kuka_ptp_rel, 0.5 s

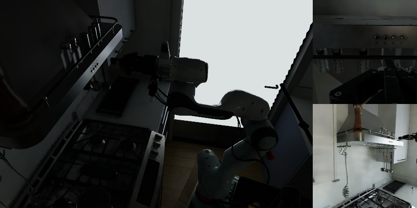R joints 39 -46 -15 -115 -28 163 15, 440 120 804, 94 35 3, -35 94 -1, 0. Camera -52 642 1205, 38 -65 -66, -86 -51 0

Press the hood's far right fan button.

PTP_REL {A1 -0.55, A2 0.02, A3 0.28, A4 -0.21, A5 1.32, A6 0.22, A7 -1.01}
GRIP(0.3)
